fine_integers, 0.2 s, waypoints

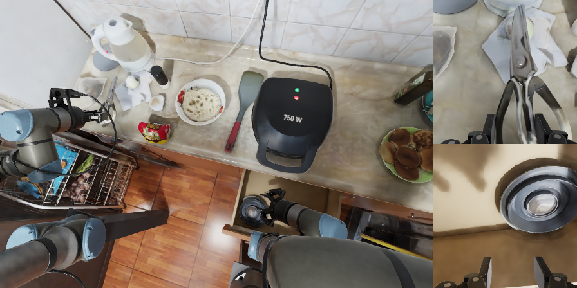R 302 -320 -60, 8 58 -81, -99 16 1, 48. L 467 345 133, 49 6 -87, 13 -99 0, 44. Camera 294 -250 814, 22 18 -96, 25 -96 -13
30162,-31985,-5987,-16946,19999,5570,4762,46681,34525,13311,-30002,-1946,-7907,4429

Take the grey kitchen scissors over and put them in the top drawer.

30082,-32050,-4335,-17325,20138,5269,4786,46176,33720,13999,-30022,-1641,-8040,438
